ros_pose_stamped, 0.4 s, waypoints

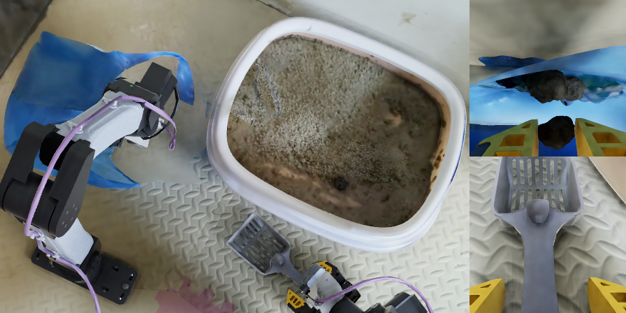R 146 -160 22, 30 78 -55, 94 -34 4, 55. L 257 342 48, -6 71 -71, -97 -22 -14, 21. Camera 39 -65 1136, 24 11 -97, 41 -91 0
right_pose: {position: {x: 0.1461, y: -0.1601, z: 0.0218}, orientation: {x: -0.715, y: -0.515, z: -0.396, w: 0.258}}
right_gripper: {position: 0.0551}
left_pose: {position: {x: 0.2567, y: 0.3423, z: 0.0478}, orientation: {x: -0.737, y: 0.557, z: 0.255, w: 0.286}}
left_gripper: {position: 0.0212}

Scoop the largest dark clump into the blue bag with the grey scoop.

right_pose: {position: {x: 0.1425, y: -0.1534, z: 0.0287}, orientation: {x: -0.715, y: -0.494, z: -0.402, w: 0.288}}
right_gripper: {position: 0.0564}
left_pose: {position: {x: 0.2569, y: 0.3423, z: 0.0482}, orientation: {x: -0.736, y: 0.560, z: 0.252, w: 0.284}}
left_gripper: {position: 0.0168}
